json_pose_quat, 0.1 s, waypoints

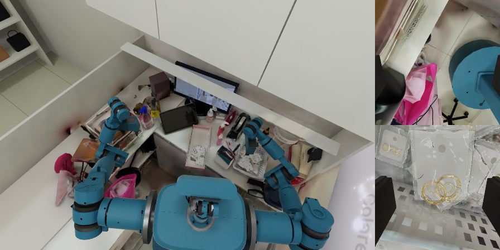R 499 -316 88, -4 -8 -100, -100 4 4, 59. L 470 405 230, 4 -3 -100, -2 -100 3, 72. Camera -110 48 1288, 53 2 -85, 8 -100 2
{"right": {"position": [0.499, -0.316, 0.088], "rotation": [0.044, 0.694, -0.719, 0.015], "gripper": 0.059}, "left": {"position": [0.470, 0.405, 0.230], "rotation": [0.015, 1.000, -0.011, 0.018], "gripper": 0.072}}

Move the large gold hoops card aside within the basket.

{"right": {"position": [0.497, -0.323, 0.060], "rotation": [0.048, 0.694, -0.718, 0.016], "gripper": 0.057}, "left": {"position": [0.469, 0.406, 0.230]}}
